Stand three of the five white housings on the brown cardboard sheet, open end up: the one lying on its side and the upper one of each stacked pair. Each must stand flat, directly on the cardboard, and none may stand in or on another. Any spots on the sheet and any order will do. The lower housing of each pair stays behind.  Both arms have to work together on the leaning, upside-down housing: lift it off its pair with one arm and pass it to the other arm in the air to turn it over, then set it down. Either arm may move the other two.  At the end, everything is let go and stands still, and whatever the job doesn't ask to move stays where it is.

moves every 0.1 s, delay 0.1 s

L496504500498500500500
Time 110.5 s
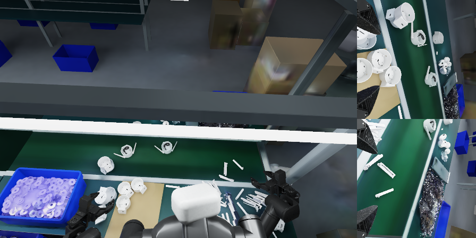C550 R626778369471559575592497538093e590771268 L401779338528558577594502465093e438760228

L493507501496500501500
L486515502492500501500
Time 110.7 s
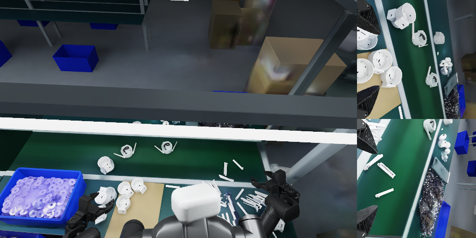C550 R626778369471559575592497538093e590771268 L400780338527560575594501465093e436760229

L481521502489499501500e466487503
L473529503485499502500e456483508
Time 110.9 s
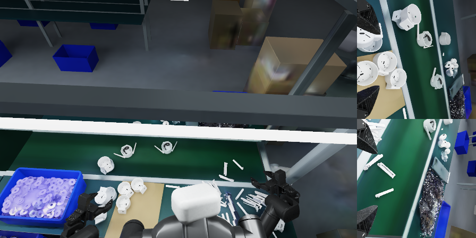C550 R626778369471559575592497538093e590771268 L397783338526564572594500466093e432758229

L469534502482500503500
L467536503481499503500
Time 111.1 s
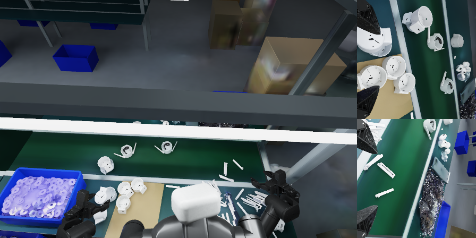C550 R626778369471559575592497538093e590771268 L391790338525572564594497467093e423755231

L467535504481499502500
L472529504485500502500
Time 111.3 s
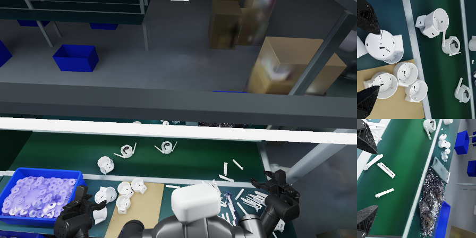C550 R626778369471559575592497538093e590771268 L382799338523583551595493469093e412750237

L477524503488500502500
L485517502491499501500
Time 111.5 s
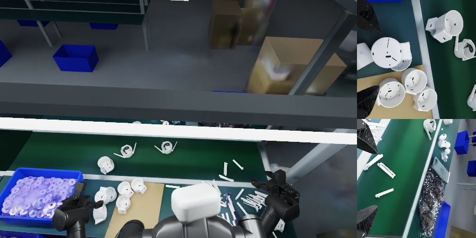C550 R626778369471559575592497538092e590771268 L378803339522586545595492470093e407748241

L490510502494500501500
L495505501
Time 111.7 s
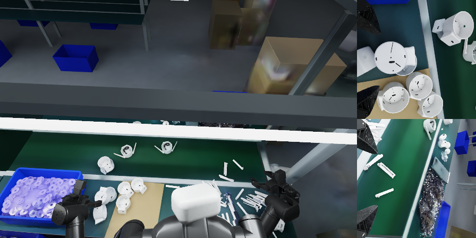C550 R626778369471559575592497538093e590771268 L375806339522589540595490471093e403746245

L498502500
hold
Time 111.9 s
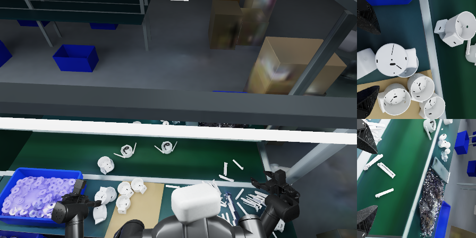C550 R626778369471559575592497538092e590771268 L375806339521589539595490471093e403746245

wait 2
L501503502
L502507504500499500500
